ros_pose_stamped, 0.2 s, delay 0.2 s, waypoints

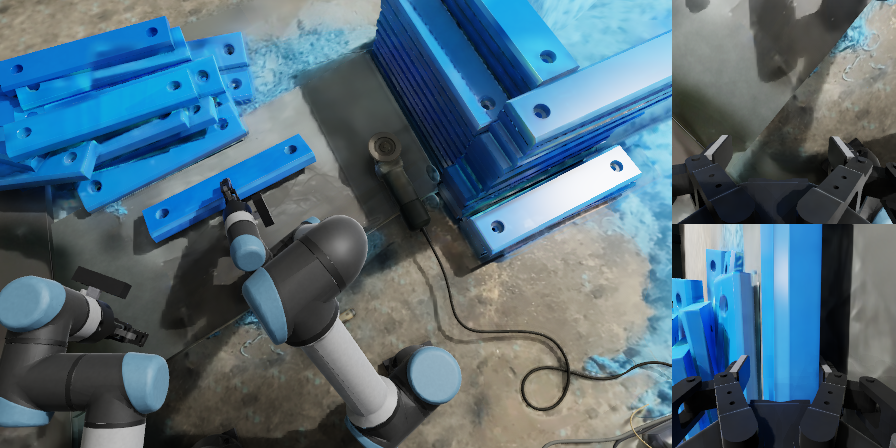R 638 1 56, 85 -2 -53, -53 -5 -85, 56. L 318 279 306, -2 1 -100, -67 -74 1, 85. Camera 66 -71 1209, 30 -13 -94, -39 -92 0
right_pose: {position: {x: 0.6384, y: 0.0010, z: 0.0561}, orientation: {x: -0.632, y: 0.605, z: -0.357, w: 0.327}}
right_gripper: {position: 0.0563}
left_pose: {position: {x: 0.3184, y: 0.2786, z: 0.3059}, orientation: {x: -0.934, y: 0.357, z: 0.012, w: 0.001}}
left_gripper: {position: 0.0849}

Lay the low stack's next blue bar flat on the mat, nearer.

right_pose: {position: {x: 0.6056, y: 0.0019, z: 0.0615}, orientation: {x: -0.648, y: 0.616, z: -0.333, w: 0.299}}
right_gripper: {position: 0.0565}
